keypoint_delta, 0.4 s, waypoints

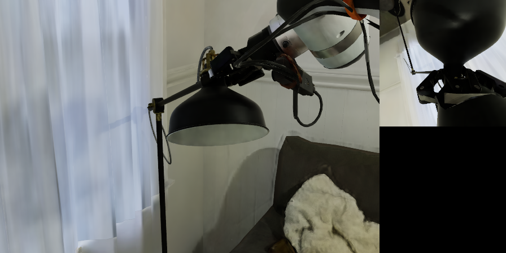R 48 173 968, -76 56 32, -58 -36 -73, 47. Camera 801, 0 26 96, 100 0 0

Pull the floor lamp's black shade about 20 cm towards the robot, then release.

R497499499524516528478486470
